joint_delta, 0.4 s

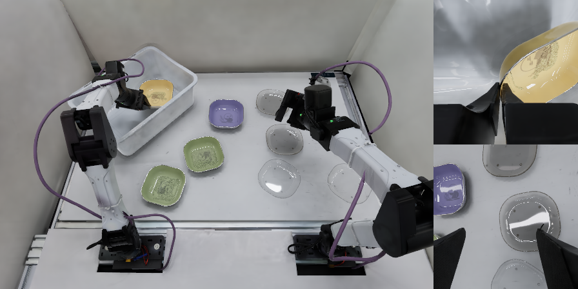R joints 15 79 57 -15 8 27, 384 -211 182, 80 6 -59, -14 -95 -29, 83. L joints 7 128 105 -43 7 -70, 522 319 78, 42 -7 -90, 88 -22 43, 5. Camera -124 22 856, 51 2 -86, 0 -100 -2

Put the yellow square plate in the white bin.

L493532497506480485495
